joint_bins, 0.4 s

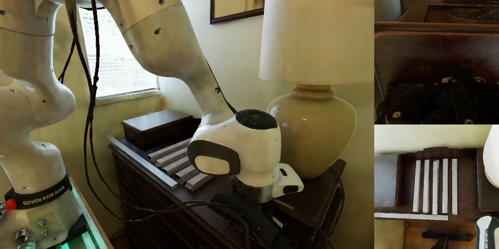R joints -65 27 15 -130 14 165 -67, 379 -421 26, 23 0 -97, -4 100 -1, 12. Camera 5 -563 463, 64 69 -35, 73 -68 -1

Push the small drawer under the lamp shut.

128 129 128 130 128 127 128 33
